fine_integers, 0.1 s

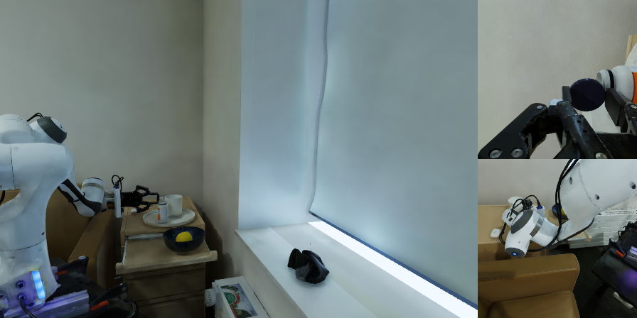R 639 320 165, 74 -67 -1, 0 2 -100, 38. Camera -217 -859 547, 78 61 -13, 61 -79 -1
63857,32032,16539,-7609,17378,-17042,3807

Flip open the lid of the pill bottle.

63516,32106,16568,-7723,17687,-16949,523
